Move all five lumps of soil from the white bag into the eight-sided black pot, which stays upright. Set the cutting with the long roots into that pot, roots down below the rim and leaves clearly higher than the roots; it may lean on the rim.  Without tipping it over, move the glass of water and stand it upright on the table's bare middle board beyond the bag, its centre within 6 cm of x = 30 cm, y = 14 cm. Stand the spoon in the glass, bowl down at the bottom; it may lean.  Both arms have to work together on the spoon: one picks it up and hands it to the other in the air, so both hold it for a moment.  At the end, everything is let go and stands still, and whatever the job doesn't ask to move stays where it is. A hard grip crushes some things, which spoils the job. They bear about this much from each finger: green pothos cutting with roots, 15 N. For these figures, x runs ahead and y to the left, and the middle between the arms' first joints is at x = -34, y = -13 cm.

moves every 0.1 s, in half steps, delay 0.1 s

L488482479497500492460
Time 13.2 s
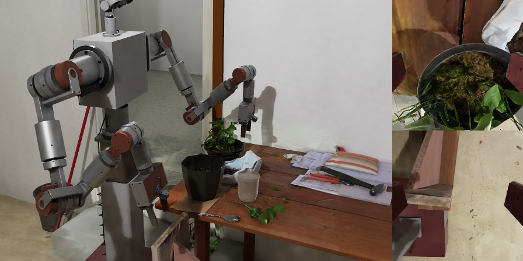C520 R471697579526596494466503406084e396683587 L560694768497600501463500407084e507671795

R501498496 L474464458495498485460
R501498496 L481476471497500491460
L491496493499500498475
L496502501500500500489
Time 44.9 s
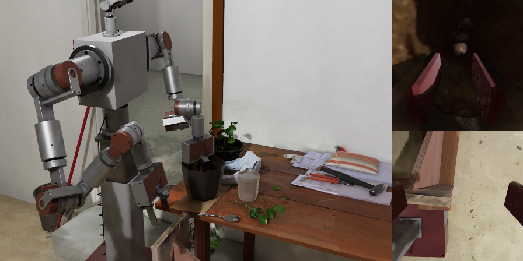C520 R471697579526596494466503406084e397683587 L502714695500600500429500429025e491674767

hold
L504460501
L506418500
L511404502
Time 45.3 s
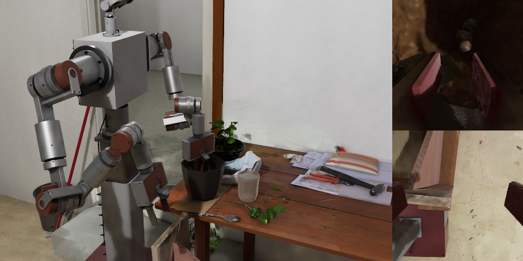C520 R471697579526596494466503406084e397683587 L503709695501600500429500429025e492673765

L515404505499502498500
L534418522
L550430537
L557438545e570464521
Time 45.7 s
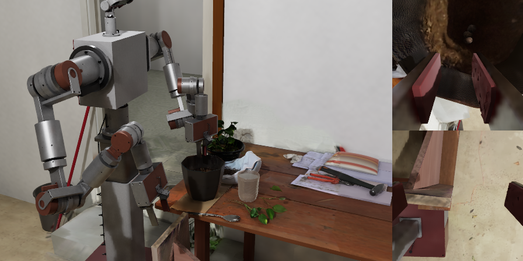C520 R471697579526596494466503406084e397683587 L507690698501600499429500430025e498667759

L560440546e579458531
L565440549
L562440548
L536464527e544470520
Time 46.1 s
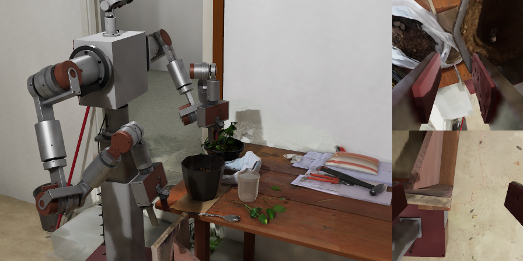C520 R471697579526596494466503406084e397683587 L520678708501600499429500430025e510660764

L509490507e527484516
hold
hold
hold
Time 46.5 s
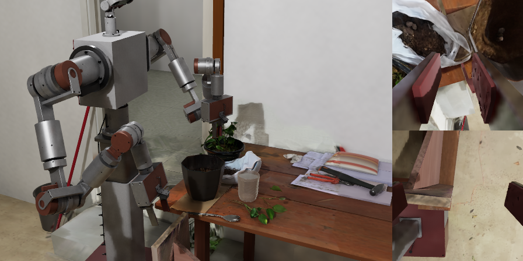C520 R471697579526596494466503406084e397683587 L523675711501600500429500430025e515658766

L504504499500496500500e498502501
L511518496500482500500e492508503
L521538492501464497500e482518504
L531558491502448493500e473528508
L541574496501436491500e465534510
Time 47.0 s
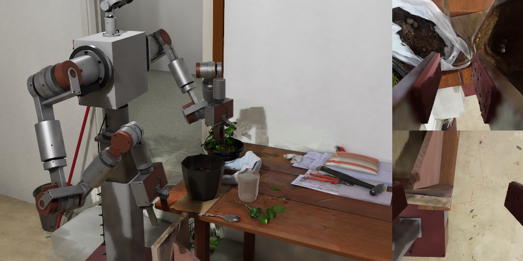C520 R471697579526596494466503406084e397683587 L526680710503600500444502417025e512660767

L548586504503428486500e460538513
L554596514504424482500e454540513
L556600526507424478500e450542516
L552602538507426474500e448540515
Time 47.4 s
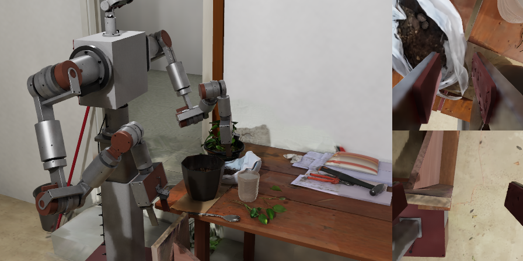C520 R471697579526596494466503406084e397683587 L537699711513599506496507400025e504668770

L549596546508432469500e447540517
L543590553508440469500e447536517
L535578555508450469500e450532516
L527564552506460470500e454526515
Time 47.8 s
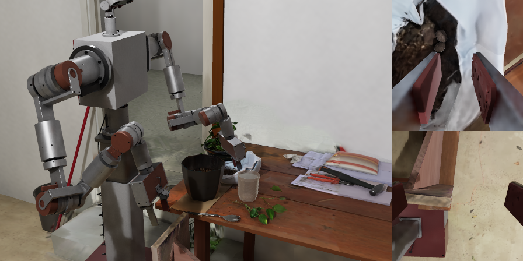C520 R471697579526596494466503406084e397683587 L548718721528593521545507411025e494675773

L520550542506470475500e462522512
L512536532506480481500e473514508
L507520519502488489500e484508504
L503508508e494504502
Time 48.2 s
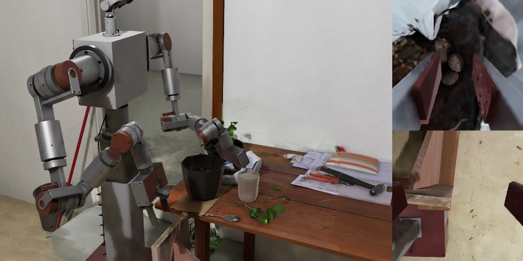C520 R471697579526596494466503406084e397683587 L552727729538587531563500422025e487679775

hold
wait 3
L500502500
L501502502503502501500
L501504504
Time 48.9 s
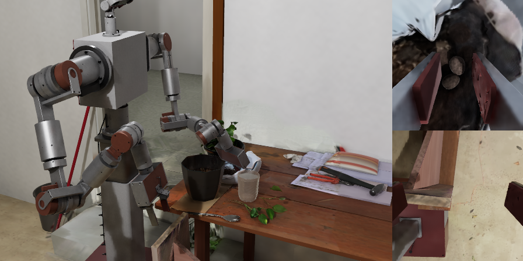C520 R471697579526596494466503406084e397683587 L552728730539586532564499423025e486680776

L501504504e521496516
L501504504e525494516
L504502505
L501504504
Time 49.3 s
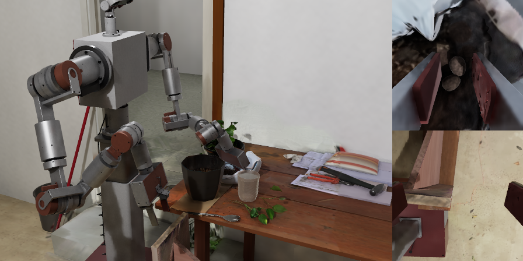C520 R471697579526596494466503406084e397683587 L552729730539586532564500423025e489679777

L501504504
L503504501
L503504501e516496509
L503504501e517494511
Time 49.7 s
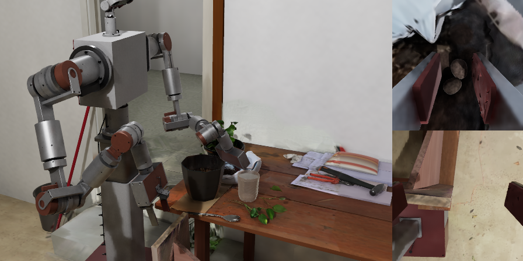C520 R471697579526596494466503406084e397683587 L553729730539586532564500423025e489679778

L503504503
L501504504
L501504502
L503506501
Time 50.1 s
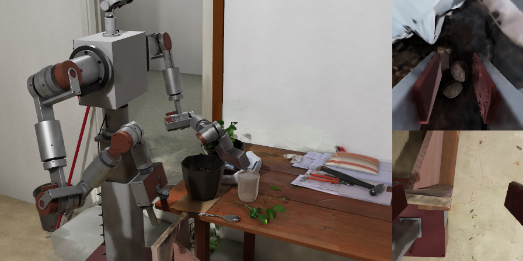C520 R471697579526596494466503406084e397683587 L553730731539586532564500423025e491679779

L503506501
L503504501
L500500500
L500500500
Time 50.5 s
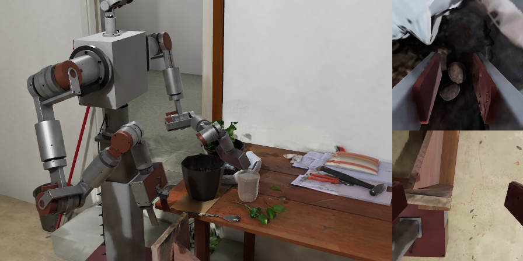C520 R471697579526596494466503406084e397683587 L554730730539586532564500423025e491678779

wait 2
L500500500500500500482
L500500500500500500482
L500502500500500500494
L500500500500500500495
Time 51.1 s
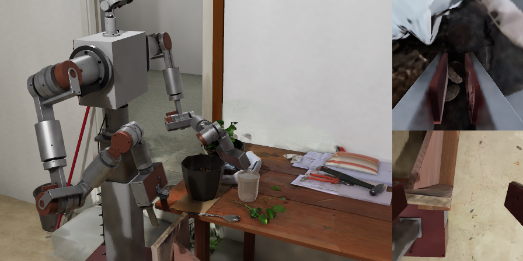C520 R471697579526596494466503406084e397683587 L554731731539586532564500423013e491678779

L500500500500500500495
L482466485501504502490
L466430472501506502490
L466436472498518507490
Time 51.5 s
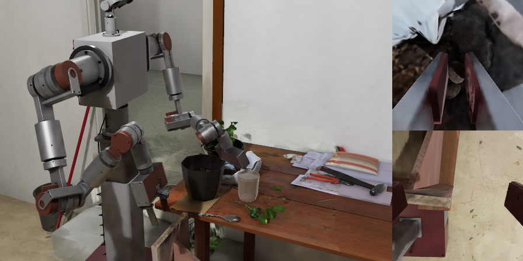C520 R471697579526596494466503406084e397683587 L551726730539586532563501422013e491678779

L472452476500530513490
L472458481500534513490
L471458479500534513490
L471458479500534513490
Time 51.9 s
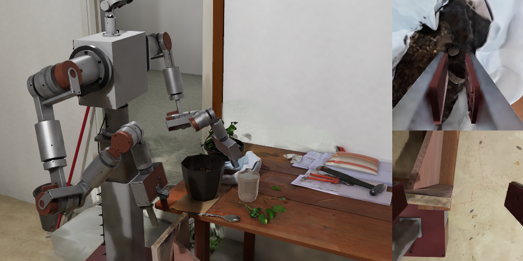C520 R471697579526596494466503406084e397683587 L544715723537590523544505410013e493677777

L471456479498534513490
L472456481501532515490
L471456479501532515490
L470456477498534513490e506492481
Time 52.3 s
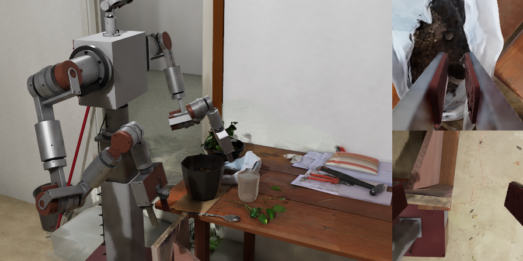C520 R471697579526596494466503406084e397683587 L538706720533593516519510402013e496675776

L470458477500534513490e503492480
L468460477500532513490
L468460476500534513490
L465460474498534513490
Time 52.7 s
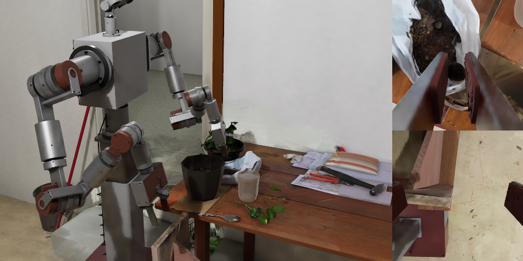C520 R471697579526596494466503406084e397683587 L532698715526596509493511401013e498673772

L464458473499534515490
L462458471501534515490
L459458470500534513490
L457460469500534513490
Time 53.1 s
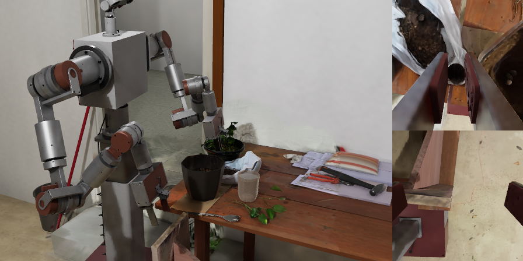C520 R471697579526596494466503406084e397683587 L523689709518598503467509406013e501669766

L455462470500532513490e521470471
L454462468498532513490e529466474
L457462469500534513490
L457462469501536515490
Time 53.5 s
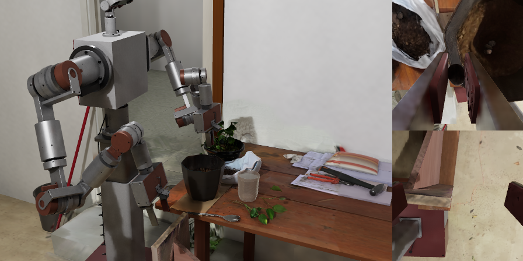C520 R471697579526596494466503406084e397683587 L514681703508600500444504417013e504663760

L454462468501534515490
L473476480498518507490e526470489
L493492494e528482507
L503500503
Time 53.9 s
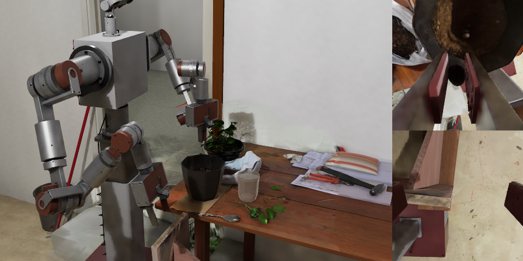C520 R471697579526596494466503406084e397683587 L507675698500600499430500429013e506658754

hold
hold
L498522494501500502490e491510505
L489580483501498504490e469538520
L480640475499496504490e443566538
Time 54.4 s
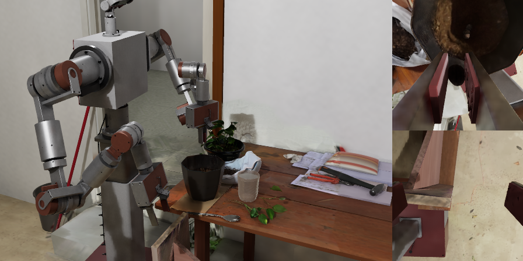C520 R471697579526596494466503406084e397683587 L506679696500600499429499429013e505659756

L472672482500498500490e427578550
L470664494501502497490e426568548
L477612500e448544532
L488546502e477518513
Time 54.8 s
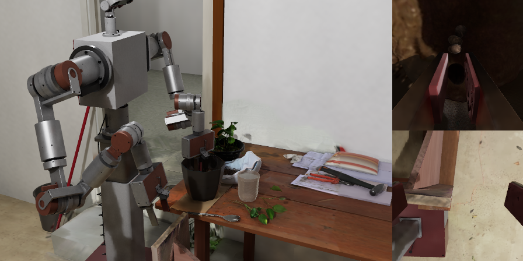C520 R471697579526596494466503406084e397683587 L501711693500600499429499429013e493672764

L496508501
hold
hold
hold
L503500501502500499514
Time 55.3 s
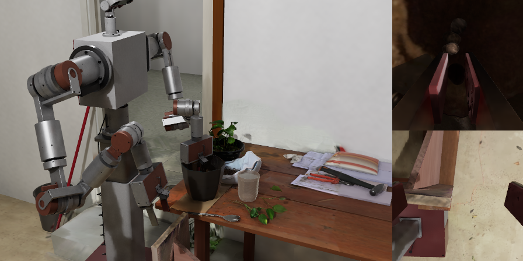C520 R471697579526596494466503406084e397683587 L500714693500600499429499429013e491674766

L501500502502500499513
L500500500500500500506
hold
hold
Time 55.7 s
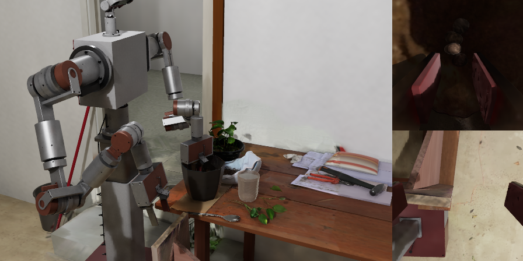C520 R471697579526596494466503406084e397683587 L501714694500600500429500429025e491674765

hold
L503458501
L505416502
L512402504
L518404508499500498500
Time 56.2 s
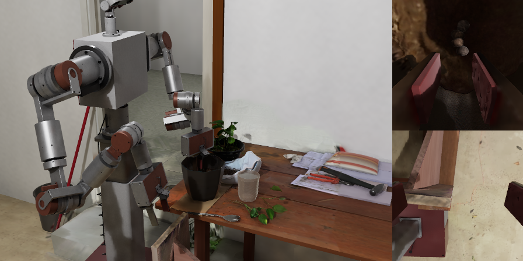C520 R471697579526596494466503406084e397683587 L502704694500600500429500429025e493671762

L537418525
L553432540
L563440549e571466525
L563442549e583458534
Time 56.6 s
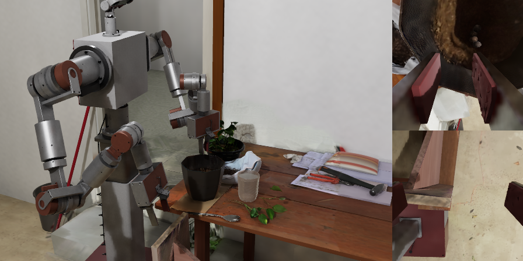C520 R471697579526596494466503406084e397683587 L510687700501600499429500429025e500666759

L566442553
L565440551
L538466529e544472522
L511490507e524484514
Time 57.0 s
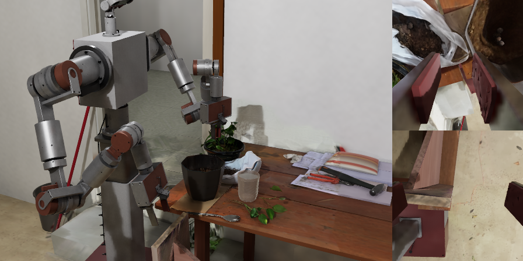C520 R471697579526596494466503406084e397683587 L522675710501600500430500429025e512659765

hold
hold
hold
L506512500501492502500e499502504
L526546497503468508500e498512518
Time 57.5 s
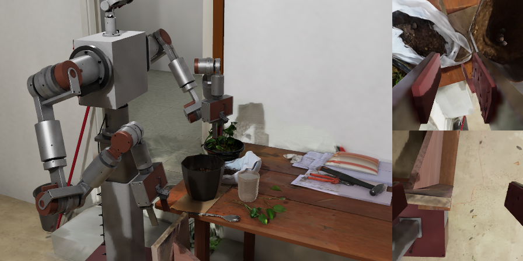C520 R471697579526596494466503406084e397683587 L523675711501600500430500428025e515658767

L553588500503438514500e493522534
L576624515506414517500e490530548
L586652537511404517500e486532556
L586666560514404516500e485532559
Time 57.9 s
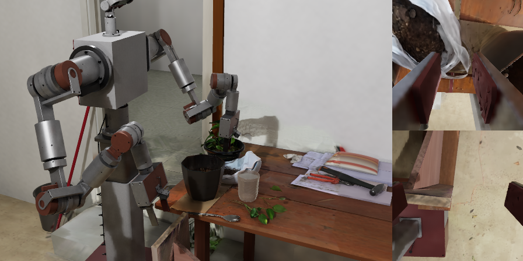C520 R471697579526596494466503406084e397683587 L535696712490599501473498404025e514662774

L575660577515412512500e484528555
L555630576514432508500e487522545
L533582554510460505500e491512529
L513532523504484501500e496504512
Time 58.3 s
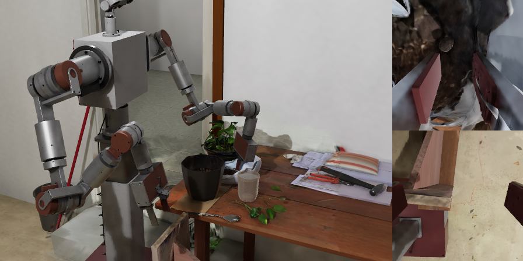C520 R471697579526596494466503406084e397683587 L549725726481598502530508405025e511667784

L501506504
hold
hold
hold
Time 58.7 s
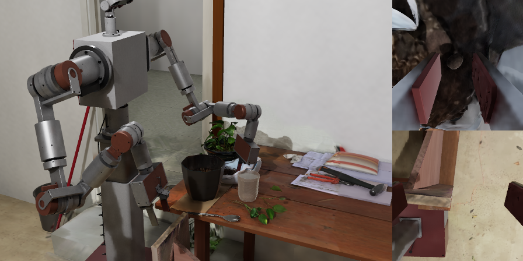C520 R471697579526596494466503406084e397683587 L550728728481598502534509406025e511667785

L503500501
L501502504
L501504504
L501504502
L501504502
L501504504
L501504502
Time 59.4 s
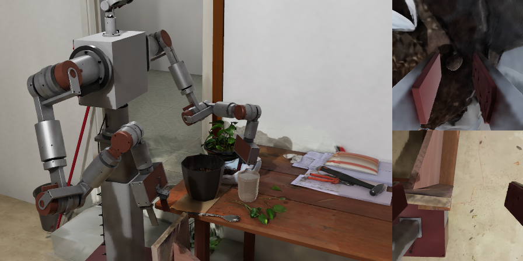C520 R471697579526596494466503406084e397683587 L550728728481598502534508406025e511667785

L500504500
L500504500
L500504500
L498506501
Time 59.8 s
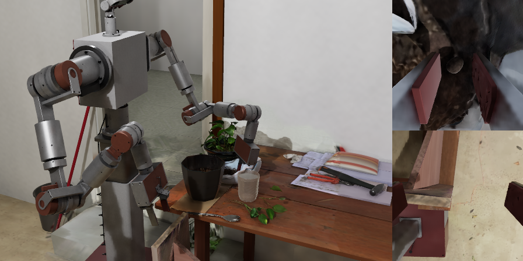C520 R471697579526596494466503406084e397683587 L550729728481598502534508406025e510668786

L498506501
L500504500
L500504500
L500504500
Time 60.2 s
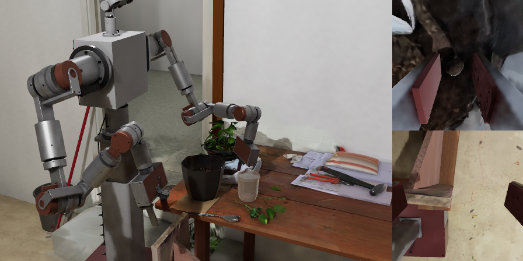C520 R471697579526596494466503406084e397683587 L550730728481598502534508406025e510668786

L500506500
L498506501
L498504501
L500504500
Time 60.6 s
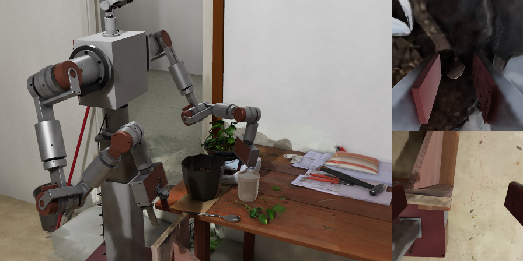C520 R471697579526596494466503406084e397683587 L550731728481598502534508406025e510668786

L500504500
L498504501
L498506501
L500506500
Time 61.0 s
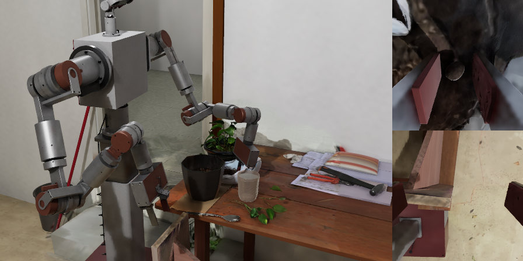C520 R471697579526596494466503406084e397683587 L550732728481598502534508406025e510668786

L500500500
L500500500
L500500500
L500498500
L500496500
hold
L500500500500500500482
L500500500500500500482
L500500500500500500493
L500500500500500500494
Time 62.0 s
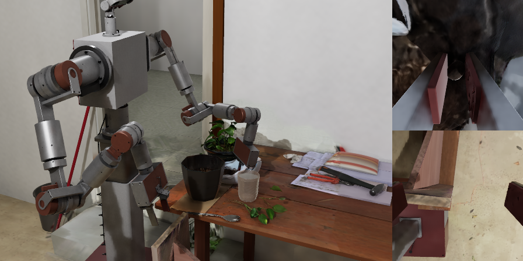C520 R471697579526596494466503406084e397683587 L550732728481598502534508406014e510668786

L500500500500500500494
hold
hold
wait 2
L501460496500504500490
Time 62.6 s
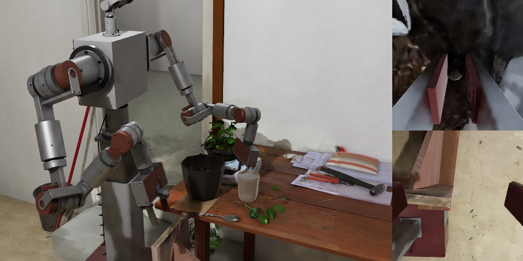C520 R471697579526596494466503406084e397683587 L550732728481598502534508406014e510668786

L501420491499508498490
L487422481497522497490
L470442477496534495490
L463450473496536495490
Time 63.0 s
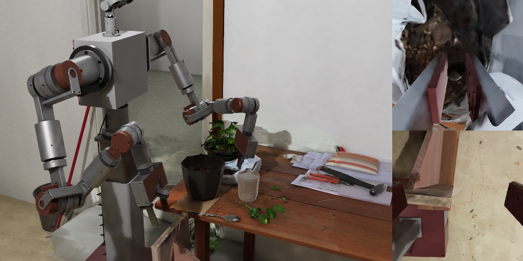C520 R471697579526596494466503406084e397683587 L549718727484599503523507403014e512666785

L460450472496536495490
L460450472496536495490
L460450472496536495490
L459450470496536495490
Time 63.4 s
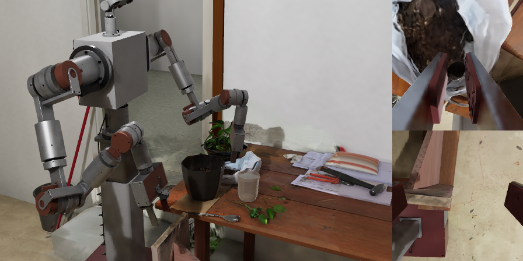C520 R471697579526596494466503406084e397683587 L540708721488599504497504400014e512665782

L459450470494538496490
L457452469494538496490
L453450466496536495490
L448448462496536495490
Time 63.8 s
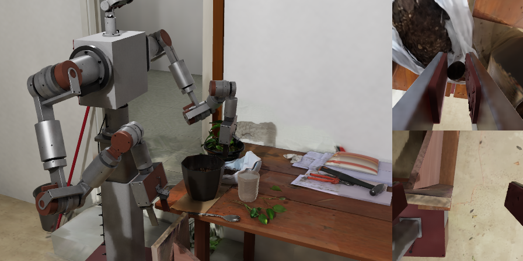C520 R471697579526596494466503406084e397683587 L531698714493600504470501405014e513663777

L443446459495536493490
L440446458495538493490e509476461
L440448458496538495490e510472458
L440448458496538495490
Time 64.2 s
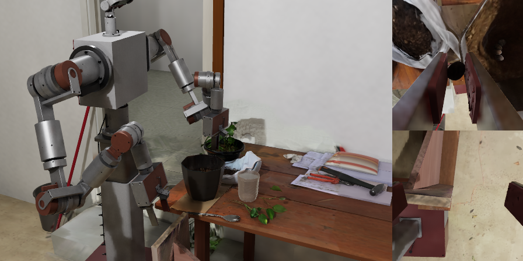C520 R471697579526596494466503406084e397683587 L519687706498600502445500417014e514659769

L439448456494536496490
L465470474497520497490
L491492493
hold
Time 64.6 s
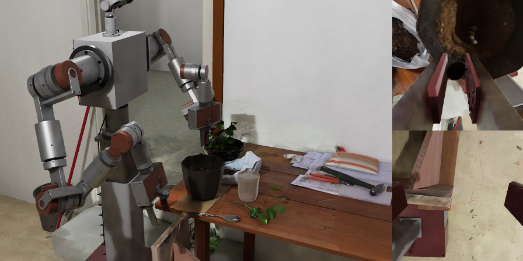C520 R471697579526596494466503406084e397683587 L509679699500600499430500429014e513656761

hold
L498514494e490510502
L492554484499498503490e466536506
L484602478498496505490e435564515
L477632479e412578521
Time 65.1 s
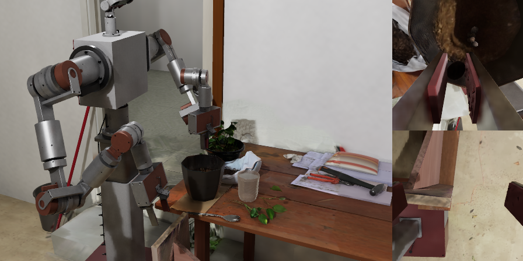C520 R471697579526596494466503406084e397683587 L508687697500600499430499429014e509660762

L472638487502500499490e404576522
L471620496503502497490e411560520
L477578502e442538515
L489532504e475516507
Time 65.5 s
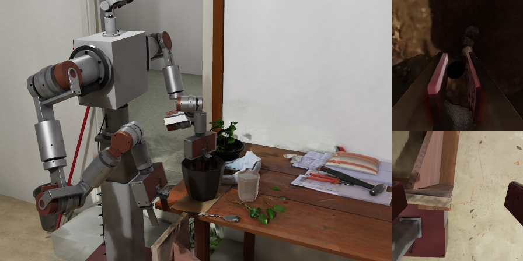C520 R471697579526596494466503406084e397683587 L504712695500600500429500429013e493673765

L498506501
hold
hold
hold
L500500500500500500521
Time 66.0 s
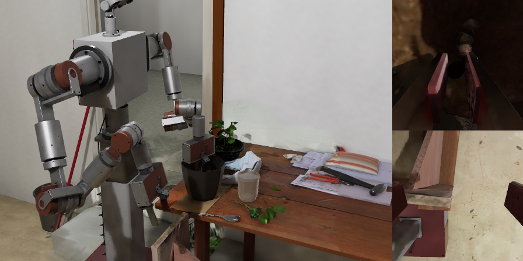C520 R471697579526596494466503406084e397683587 L503714695500600500429500429013e490675766

L500500500500500500521
L500500500500500500511
hold
hold
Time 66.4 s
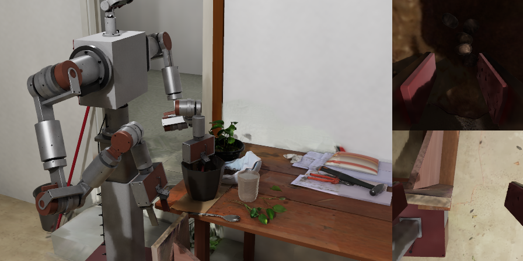C520 R471697579526596494466503406084e397683587 L503714695500600500429500429033e490675766

hold
L503458501
L505416502
L513400500
